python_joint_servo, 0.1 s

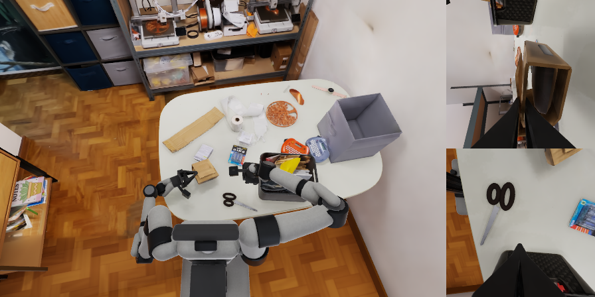R joints -78 73 -90 -127 21 31 -46, 311 -162 174, -1 26 -97, 100 2 0, 0. L joints 25 30 11 -117 -68 -65 -5, 375 91 98, 45 -88 -15, -9 12 -99, 7. Camera -98 -37 1290, 46 -2 -89, -1 -100 1
right.servo_j([-1.367, 1.267, -1.578, -2.208, 0.369, 0.542, -0.804])
right.gripper.move(0.000)
left.servo_j([0.434, 0.518, 0.192, -2.050, -1.190, -1.132, -0.092])
left.gripper.move(0.007)

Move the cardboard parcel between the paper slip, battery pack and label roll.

left.servo_j([0.348, 0.463, 0.132, -1.978, -1.213, -1.084, -0.131])
left.gripper.move(0.000)
